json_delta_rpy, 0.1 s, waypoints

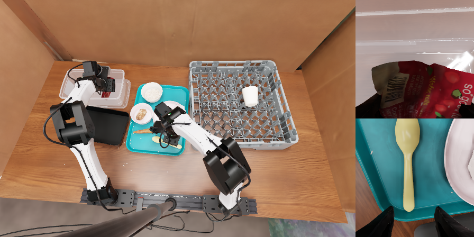R 272 -2 81, 0 6 -100, 97 -26 -1, 42. L 565 377 61, 53 4 -84, 1 -100 -4, 59. Camera 35 -36 872, 40 2 -92, 6 -100 1

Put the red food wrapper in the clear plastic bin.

{"right": {"position": {"x": -9.8, "y": -4.6, "z": -22.0}, "rotation": {"roll": -1.5, "pitch": 0.4, "yaw": 0.3}, "grip": 0.44}, "left": {"position": {"x": -6.5, "y": 9.6, "z": -18.0}, "rotation": {"roll": 0.7, "pitch": 1.5, "yaw": 1.8}, "grip": 0.89}}
